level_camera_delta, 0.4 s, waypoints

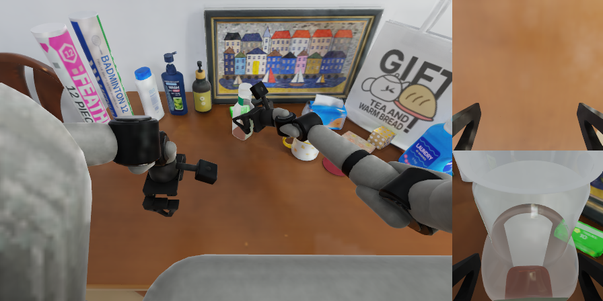R 62 470 624, -67 38 63, 68 -1 73, 88. L -128 451 286, -1 100 -1, 0 -1 -100, 89. Base. Camera 566, 0 72 69, 100 0 0

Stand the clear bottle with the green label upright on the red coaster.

R498498502500500500445 L500500500500500500500 B500500500
